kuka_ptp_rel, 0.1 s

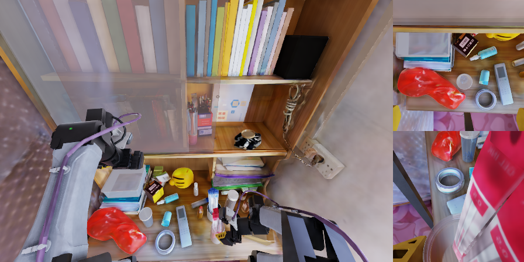R joints -14 75 18 -35 -59 -92, 158 -103 209, 18 83 -52, 98 -22 -1, 53. L joints 13 77 97 -82 5 12, 276 257 475, 47 2 -88, 0 -100 -2, 93. Camera -83 21 872, 82 -5 -57, -4 -100 3

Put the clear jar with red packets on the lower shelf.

R: PTP_REL {A1 -0.10, A2 -3.24, A3 3.24, A4 -4.22, A5 0.04, A6 3.38}
R: GRIP(46.5)
